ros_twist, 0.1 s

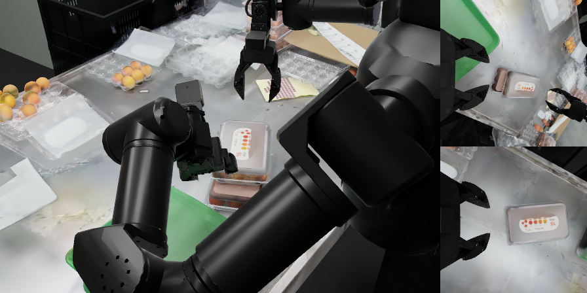R 535 -298 141, -8 13 -99, 87 50 0, 68. L 382 60 184, 29 -52 -80, -71 -68 19, 59. Camera -164 663 878, 52 -60 -61, -76 -66 0

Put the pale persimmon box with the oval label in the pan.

right_twist: {linear: {x: 0.015, y: 0.065, z: -0.026}, angular: {x: -0.02, y: -0.01, z: 0.15}}
right_gripper: {position: 0.069}
left_twist: {linear: {x: 0.040, y: -0.216, z: -0.121}, angular: {x: 0.20, y: -0.49, z: -0.30}}
left_gripper: {position: 0.069}
